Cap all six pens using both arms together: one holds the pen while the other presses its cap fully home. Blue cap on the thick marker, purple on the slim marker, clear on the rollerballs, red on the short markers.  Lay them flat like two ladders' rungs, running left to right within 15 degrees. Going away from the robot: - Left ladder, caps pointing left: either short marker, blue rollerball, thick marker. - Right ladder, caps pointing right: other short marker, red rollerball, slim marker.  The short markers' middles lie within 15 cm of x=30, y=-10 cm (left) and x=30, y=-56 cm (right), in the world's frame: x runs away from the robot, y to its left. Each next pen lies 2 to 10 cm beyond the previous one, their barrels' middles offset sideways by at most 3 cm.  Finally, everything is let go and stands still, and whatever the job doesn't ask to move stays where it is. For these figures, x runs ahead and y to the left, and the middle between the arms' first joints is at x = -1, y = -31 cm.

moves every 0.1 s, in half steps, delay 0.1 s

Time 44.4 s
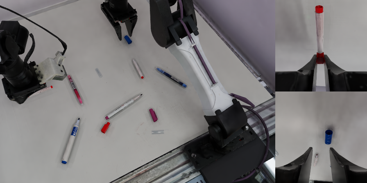C560 R485670408496600499586504551034 L412668343498600506545506411012

R518518505499502488500 L489538474487494495490
R515518506500502491500 L487540477487496495490
R512518504499502493500 L487536477488496496490
R508516502 L488536476488496496490
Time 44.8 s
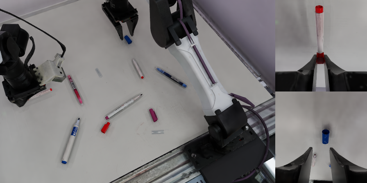C560 R487671409499600500586501550034 L411671342499600503546504411012

R504512500 L492536476490498497490
R501506498 L494536472488498496490
L493538469488498496490
R498498499 L493540467487498495490
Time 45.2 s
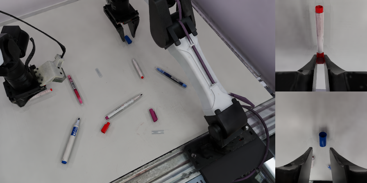C560 R488673409501600499587499550034 L411673344499600504546505411012

R498496499 L493538467488498496490
R498496499 L493534467488498496490
R498496499 L493528467488498496490
R498496499 L493524469488498496490
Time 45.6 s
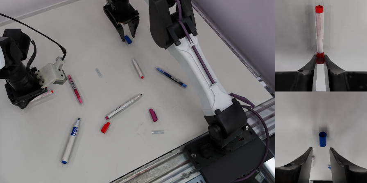C560 R488673409501600499587499550034 L411676343499600505546505411012

R498498499 L494522468486498497490
R498498499 L493522467486498497490
L493522467486498497490
R498496499 L494518468488498498490
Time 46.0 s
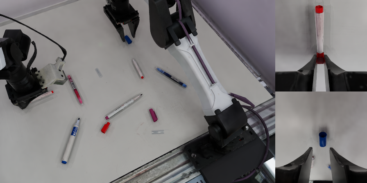C560 R488673409501600499587499550034 L410677343499600503547503412012

R498496499 L496512473490500497490
R497496501 L499504484494500499490
R497494501 L502500492
R496492503 L502498496
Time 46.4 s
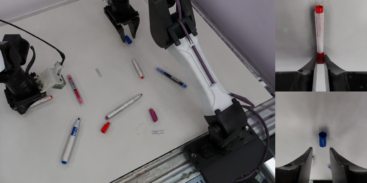C560 R488673408502600498587499550034 L410678340500600500547500412012

R496492503
R496492503
R496494503
R496494503
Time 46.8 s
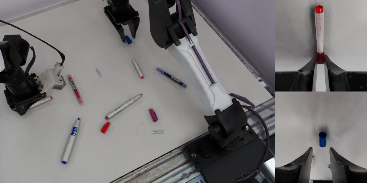C560 R488673408502600498587499550034 L410678339500600499547499412012

R496494503
R499494502
R499492502
R499494502
R499494502
R499494502
R499494502
R499494502
R500494500
R500494500
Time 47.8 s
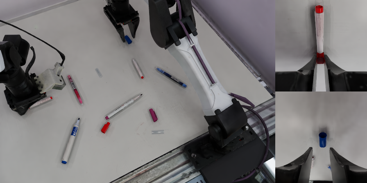C560 R488673409501600499587499550034 L410678339500600499547499412012

hold
hold
R501504498
R501504498
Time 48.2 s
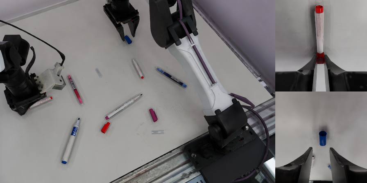C560 R488672409501600500587499550034 L410678339500600499547499412012

R501504498
R501504498 L499498502500500500520
R501504498 L498498504501500498520
R501504498 L499498502501500498518
R500504500
R500504500
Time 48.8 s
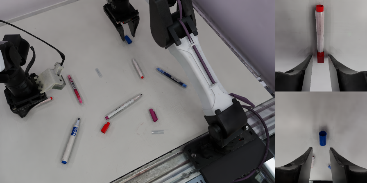C560 R488672409501600500587499550034 L410678339500600499547499412031

R500504500
hold
R500504500 L502470501
L500442500
R500504500 L513422493500488500500
R501506498 L524414483500476500500
